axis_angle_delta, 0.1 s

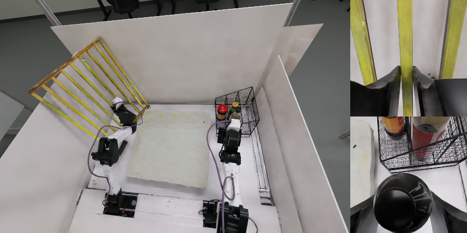R 387 -344 193, 85 -9 -52, -11 -99 0, 65. L 561 414 251, 47 85 24, 88 -48 1, 17. Camera -12 -196 1064, 51 17 -84, 9 -99 -14

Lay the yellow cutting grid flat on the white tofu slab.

right gripper: 2.4
left position: -0.3 -0.2 3.1; rotation: 0.58 -0.73 -0.37 2.6; gripper: 0.0
